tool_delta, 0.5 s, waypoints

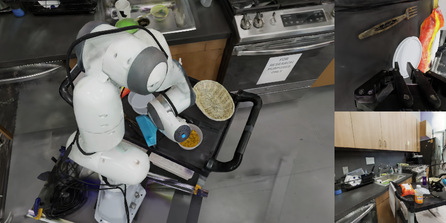R -74 1049 625, -39 64 66, -34 -77 55, 25. Camera 1078, 0 86 51, 100 0 0

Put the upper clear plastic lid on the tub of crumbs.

R502495507504501500501
